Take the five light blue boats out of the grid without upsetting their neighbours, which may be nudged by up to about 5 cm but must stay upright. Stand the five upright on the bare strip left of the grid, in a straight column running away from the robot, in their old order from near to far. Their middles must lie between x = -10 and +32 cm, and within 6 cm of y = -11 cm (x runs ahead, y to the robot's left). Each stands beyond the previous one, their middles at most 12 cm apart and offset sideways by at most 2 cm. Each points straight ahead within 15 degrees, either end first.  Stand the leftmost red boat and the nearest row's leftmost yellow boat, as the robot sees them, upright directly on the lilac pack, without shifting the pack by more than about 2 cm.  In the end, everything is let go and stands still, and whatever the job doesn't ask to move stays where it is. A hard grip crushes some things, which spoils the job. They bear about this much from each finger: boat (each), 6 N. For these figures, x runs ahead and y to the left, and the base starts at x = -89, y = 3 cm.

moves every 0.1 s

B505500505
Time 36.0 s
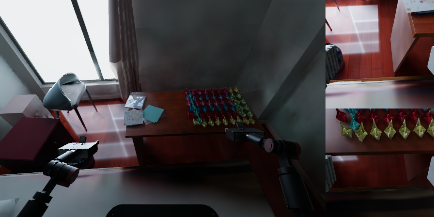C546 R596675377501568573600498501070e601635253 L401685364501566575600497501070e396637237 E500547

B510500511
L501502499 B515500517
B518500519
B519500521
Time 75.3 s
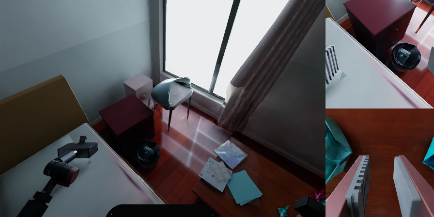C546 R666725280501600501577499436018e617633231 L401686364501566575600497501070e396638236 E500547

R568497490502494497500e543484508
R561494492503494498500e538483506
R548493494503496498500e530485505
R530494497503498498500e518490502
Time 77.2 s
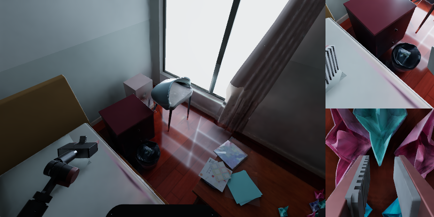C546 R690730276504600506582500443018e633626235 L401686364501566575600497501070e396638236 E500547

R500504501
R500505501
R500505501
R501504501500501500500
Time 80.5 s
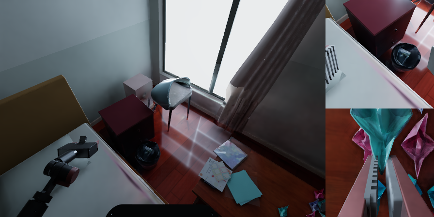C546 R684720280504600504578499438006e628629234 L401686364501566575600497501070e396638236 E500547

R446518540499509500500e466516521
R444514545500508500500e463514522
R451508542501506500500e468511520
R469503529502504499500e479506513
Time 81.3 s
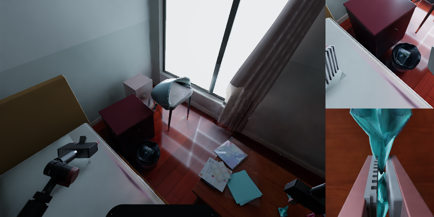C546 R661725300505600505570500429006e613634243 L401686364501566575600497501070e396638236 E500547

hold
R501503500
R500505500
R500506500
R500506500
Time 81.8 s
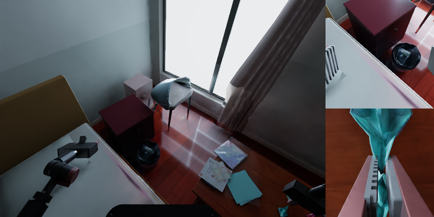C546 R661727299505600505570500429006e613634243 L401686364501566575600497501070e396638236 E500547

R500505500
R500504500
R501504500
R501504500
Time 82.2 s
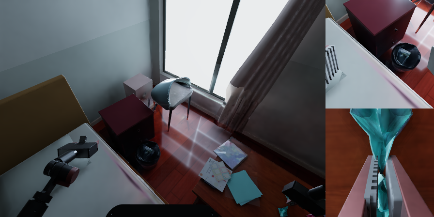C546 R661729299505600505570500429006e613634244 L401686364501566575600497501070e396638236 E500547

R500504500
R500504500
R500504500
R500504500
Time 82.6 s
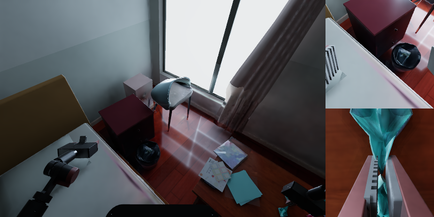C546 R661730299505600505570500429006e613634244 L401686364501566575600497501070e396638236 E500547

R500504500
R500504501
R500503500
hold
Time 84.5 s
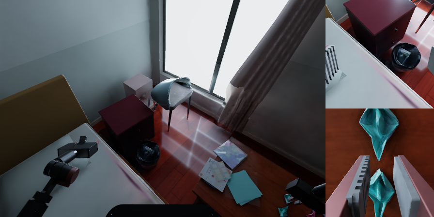C547 R663723300506600506570500429018e614634243 L401686364501566575600497501070e396638236 E500547

R540502495505500497500e519494496
R574499491509500493500e533489493
R592491486511501489500e539485490
R587486485510501488500e535485489
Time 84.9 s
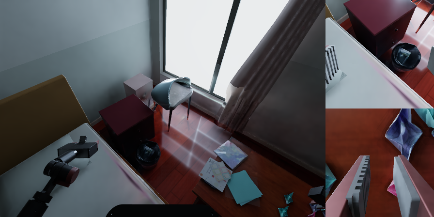C546 R692721295517597518571501429018e625630240 L401686364501566575600497501070e396638236 E500547

R559488489506501491500e523489493
R524494495502501496500e509495498
R505498499
hold
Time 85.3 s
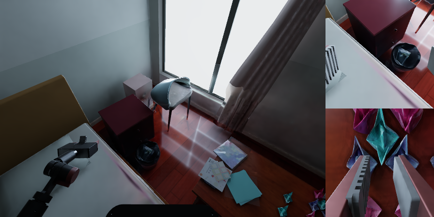C546 R703719293523595521570499428018e630627238 L401686364501566575600497501070e396638236 E500547

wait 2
R501507499e502499502
R501522499e506496507
R499532498e509494510
R498525500e508495509
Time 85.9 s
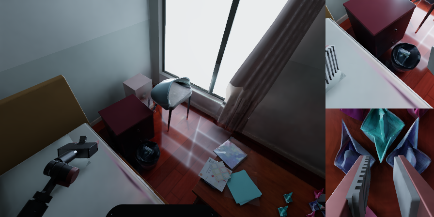C546 R702729292522595521570499429018e632626241 L401686364501566575600497501070e396638236 E500547

R499510500e504497505
hold
hold
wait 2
R501502501
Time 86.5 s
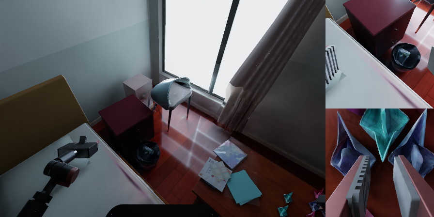C546 R702730292522595521570499429018e633625242 L401686364501566575600497501070e396638236 E500547

R502504502
R502504502
R502503502
R502503502
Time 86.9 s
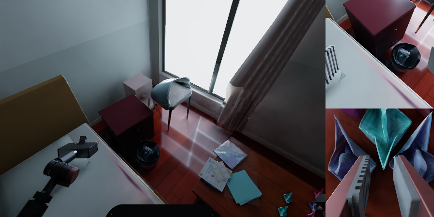C546 R702732293522595521570499429018e635624243 L401686364501566575600497501070e396638236 E500547

R502503502
R502503501
R501503501
R501502501
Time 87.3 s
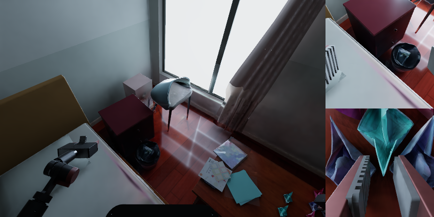C546 R703733293522595521570499429018e637623244 L401686364501566575600497501070e396638236 E500547

hold
hold
hold
hold
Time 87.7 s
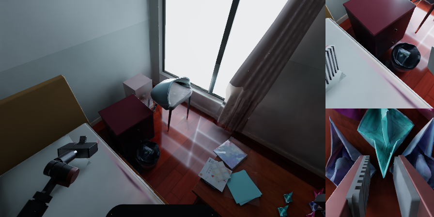C546 R703733293522595521570499428018e637622245 L401686364501566575600497501070e396638236 E500547

R500500500500500501491
R500500500500500500491
hold
hold
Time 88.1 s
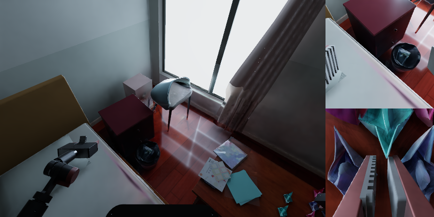C546 R703732294523595522570499429008e637622245 L401686364501566575600497501070e396638236 E500547

hold
hold
hold
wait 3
R500494500500500500510
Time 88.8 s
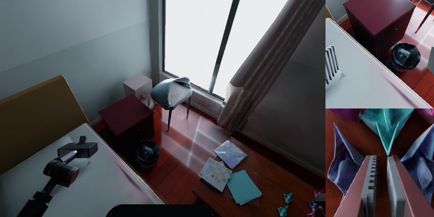C546 R704732294523595521570499429011e637622245 L401686364501566575600497501070e396638236 E500547

R500488500500500500510
R499487499500500501505
R499487499
R500486500
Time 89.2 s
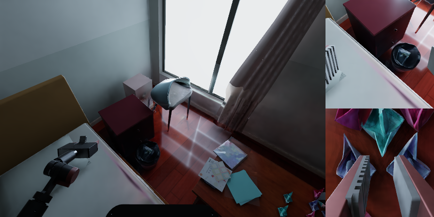C546 R704726294522595521570500429018e635624243 L401686364501566575600497501070e396638236 E500547

R501487501497499503500
R502488501494499505500
R505487503494499506500
R505486503494498506500
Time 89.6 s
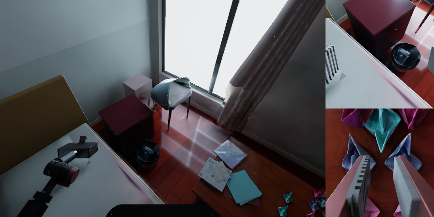C546 R704722294515598515571500429018e639621246 L401686364501566575600497501070e396638236 E500547

R505485503493498506500
R505487503494498506500
R504491502497499503500
R502496501
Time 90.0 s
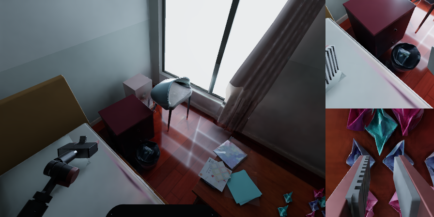C546 R706717295508599508573500431018e647612253 L401686364501566575600497501070e396638236 E500547

hold
hold
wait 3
Re495501508
Re488504519
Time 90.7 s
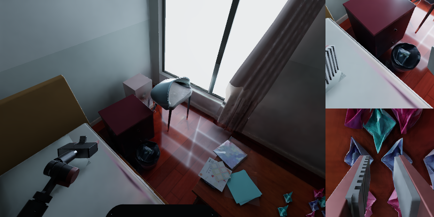C546 R706717295508599507573499432018e647612254 L401686364501566575600497501070e396638236 E500547

R498501500e484503527
R496503500e497500506
R494505501e510497485
R498502501e497502503
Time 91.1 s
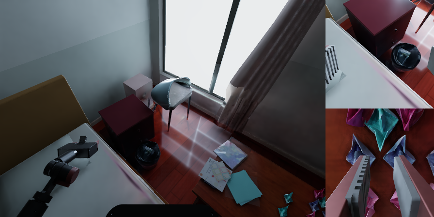C546 R706717294507599507573500431018e646612255 L401686364501566575600497501070e396638236 E500547

R500499505e499501502
R498503498e496501507
R504501490e505496496
R501502494e499499504
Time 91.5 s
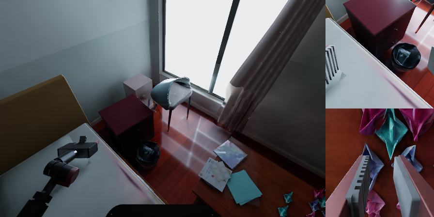C546 R705717297508599508574500432018e645613256 L401686364501566575600497501070e396638236 E500547

R503501491e505497496
R498502497e498500503
R503500494e504497496
R498502499e499500504
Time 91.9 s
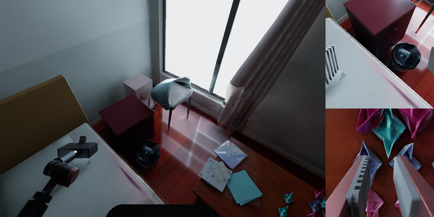C546 R706717296508599508573500432018e645612256 L401686364501566575600497501070e396638236 E500547

R502500495e503498496
R497502500e498500504
R502500495e504497497
R498502499e498501504
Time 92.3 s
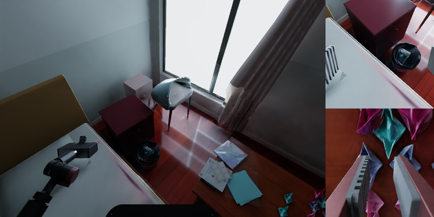C546 R706717296508599508573500432018e645613256 L401686364501566575600497501070e396638236 E500547

R501501495e504497497
R498501500e498500504
R502501495e504498497
R497502500e498500505
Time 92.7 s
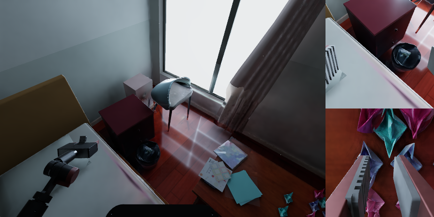C546 R706717296508599508573500432018e645612256 L401686364501566575600497501070e396638236 E500547

R502500496e503498496
R497502500e498500504
R502500495e504498497
R498502499e498500504
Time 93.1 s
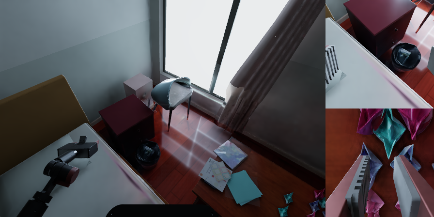C546 R705717297508599509573501431018e645612256 L401686364501566575600497501070e396638236 E500547

R501501494e504498497
R498501500e498500505
R502501494e504497497
R498502499e499500504
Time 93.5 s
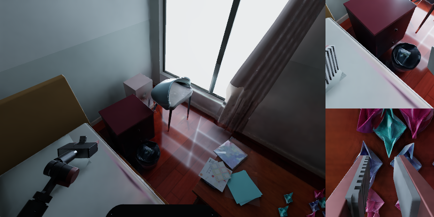C546 R706717296508599508573500432018e645612256 L401686364501566575600497501070e396638236 E500547

R503500494e504497497
R497502500e498500504
R501501496e504498497
R498502500e498500505
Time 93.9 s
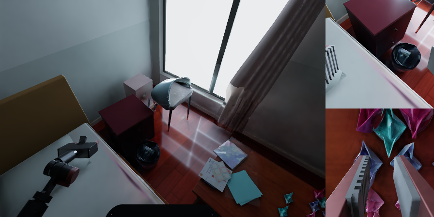C546 R706717296508599508573500432018e645612256 L401686364501566575600497501070e396638236 E500547

R502500495e504498497
R497502500e498501504
R501501496e504497496
R498501500e498500504
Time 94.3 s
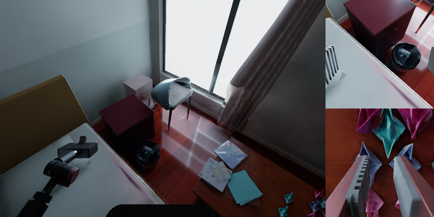C546 R706717296508599508573500432018e645612256 L401686364501566575600497501070e396638236 E500547

R502500495e504498497
R498502499e498500504
R502500495e504498497
R496503500e498501504
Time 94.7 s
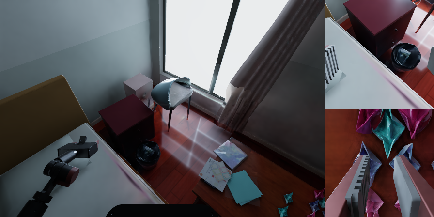C546 R705717297508599509573501431018e645613256 L401686364501566575600497501070e396638236 E500547

R501501497e504497497
R498501501e498500504
R501500497e504498497
R497502500e498500504
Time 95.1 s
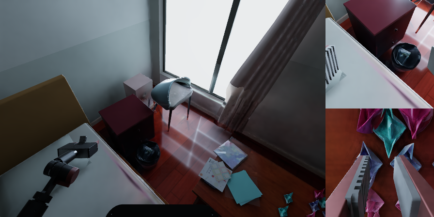C546 R705717296508599508573500432018e645613256 L401686364501566575600497501070e396638236 E500547

R501500497e504497497
R498502500e498500504
R502501496e504497497
R498502499e498500504
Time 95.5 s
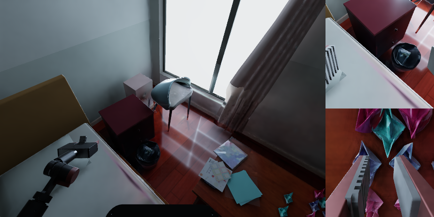C546 R706717296508599508573500432018e645612256 L401686364501566575600497501070e396638236 E500547

R502500495e503499496
R497502501e498501504
R502500496e504498497
R497502501e497501504
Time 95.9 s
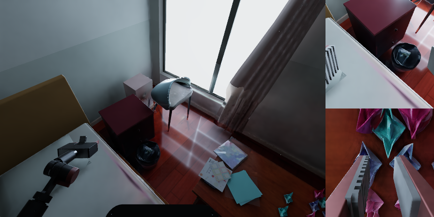C546 R706717296508599508573500432018e645612256 L401686364501566575600497501070e396638236 E500547

R501500497e503498497
R497502500e498501504
R502500496e504498496
R497502500e498500504
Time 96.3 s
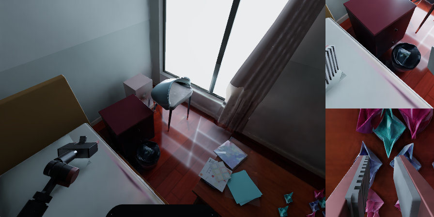C546 R706717296508599508573500432018e645612256 L401686364501566575600497501070e396638236 E500547

R501500497e504498497
R497502500e498500505
R503500495
R497502499
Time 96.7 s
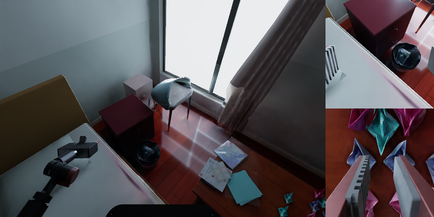C546 R706717295508599508573500432018e644613257 L401686364501566575600497501070e396638236 E500547

hold
hold
R500501498
hold
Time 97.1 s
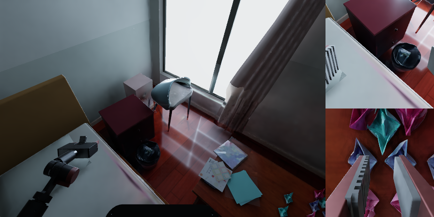C546 R706717295508599508573500432018e644613257 L401686364501566575600497501070e396638236 E500547

hold
hold
hold
hold
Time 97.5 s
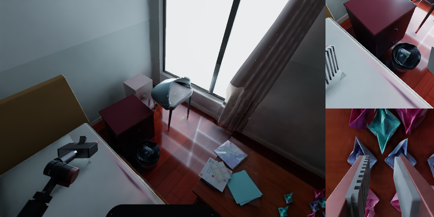C546 R705717295508599507573500431018e644613257 L401686364501566575600497501070e396638236 E500547

B496496500
B493493500
B490489500
B488487500
B487486500
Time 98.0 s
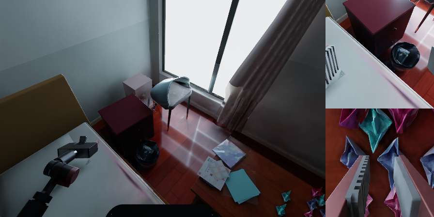C546 R708718293508599507573499431018e646613256 L403686362501566575600497501070e398639234 E500547

B488486500
B488486500
B488486500
B488486500
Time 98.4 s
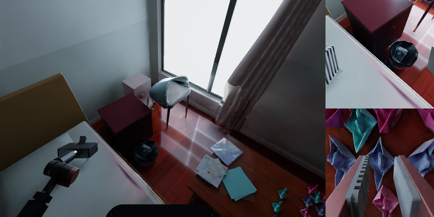C546 R706722296508599507573499432018e645618258 L401691363501566575600497502070e397643235 E500547

B488486500
B488486500
B488486500
B488486500
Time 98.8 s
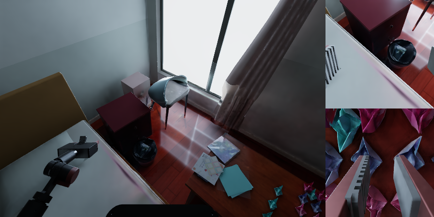C547 R707719294508599507572499431018e645614257 L403687364501566575600497501070e397640236 E500547

B488486500
B488486500
B488486500
B488486500
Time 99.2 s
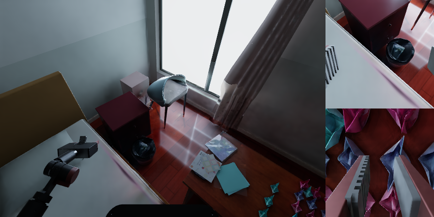C546 R712717300508599507574499433018e651612261 L406685364500566575600497503070e403638236 E500547

B488486500
B488486500
B489486500
B489486500
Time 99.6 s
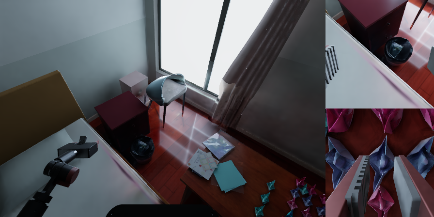C546 R708718294508599507572499431018e646614256 L404686364501566575600497501070e398639236 E500547

B489486500
B488487500
B488487500
B488486500
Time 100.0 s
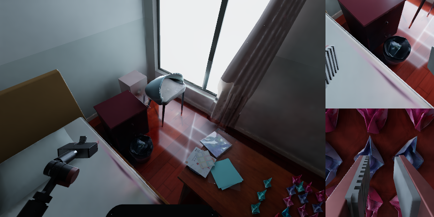C546 R707714291508599507573499432018e646610253 L402683359501566575600497501070e398635231 E500547

B488486500
B488486500
B491490500
B494493500
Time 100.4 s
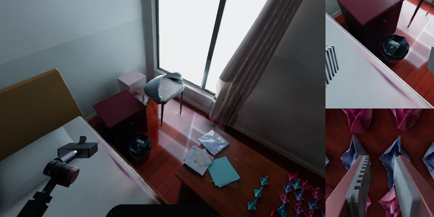C546 R705719302508599507573499432018e644614264 L400687367500566575600497502070e396639240 E500547

hold
hold
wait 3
R499501501e500500500
R497503503499502499500e495505500
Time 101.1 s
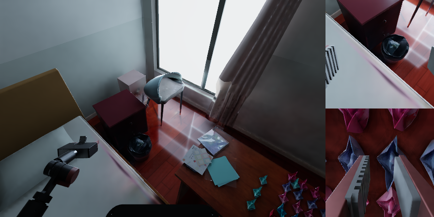C546 R705719302508599507573499432018e643615264 L400687368500566575600497502070e396639240 E500547

R492506506499503497500e487511501
R485508514500502496500e479518500
R476509522501501497500e477519500
R469508530502499497500e476518499
